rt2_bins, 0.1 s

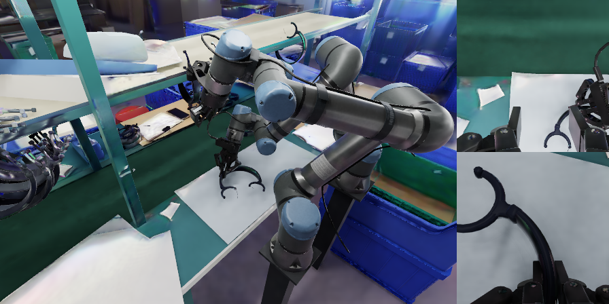R 414 196 72, -14 53 -83, 96 29 2, 13. L 380 309 421, 48 -2 -88, 0 -100 3, 42. Camera -170 732 842, 56 -55 -63, -70 -72 0

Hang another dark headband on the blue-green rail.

0 128 128 126 128 128 128 254 128 128 128 128 128 128 134
